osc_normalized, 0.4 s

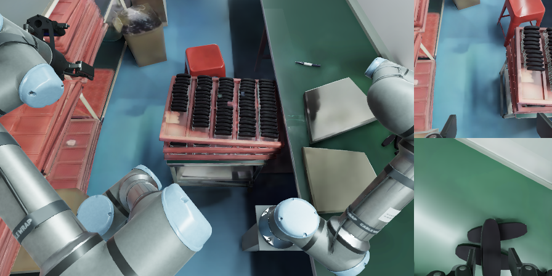R 498 -902 55, 0 -21 -98, -86 -50 11, 40. L 373 363 404, 45 -1 -89, -1 -100 1, 88. Camera -130 -41 936, 48 1 -88, 1 -100 -1

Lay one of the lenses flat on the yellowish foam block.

[0.002, -0.012, -0.049, 0.004, 0.002, 0.000, 0.08, 0.000, 0.000, 0.000, 0.000, 0.000, 0.000, -1.00]
